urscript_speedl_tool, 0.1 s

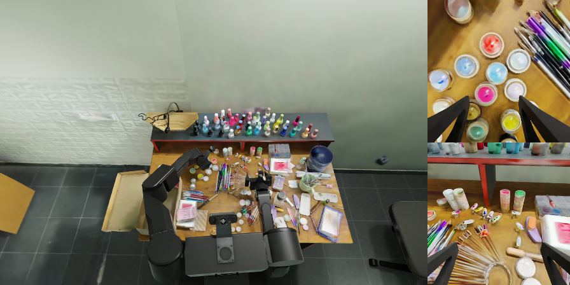R 216 1279 571, -7 37 93, 100 1 7, 99. L -81 1337 668, 24 96 17, 61 -1 -79, 59. Camera 1403, -2 85 52, 100 2 0

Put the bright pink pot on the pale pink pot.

speedl(in_tool([0.000, 0.000, 0.000, 0.00, 0.00, 0.00]), a=5) # right
rq_move(2) # right
speedl(in_tool([-0.036, -0.032, 0.028, 0.06, -0.08, -0.02]), a=5) # left
rq_move(102) # left
